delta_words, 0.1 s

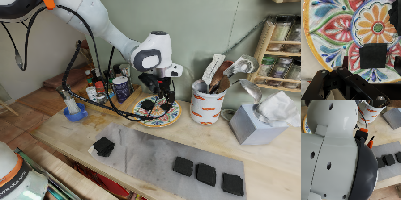R 43 463 619, 5 100 5, -46 -2 89, 76. Camera 524, -4 58 81, 100 7 0

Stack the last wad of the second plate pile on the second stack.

R right 5 down 30 away 22 tipnear 1 ccw 4 close 1
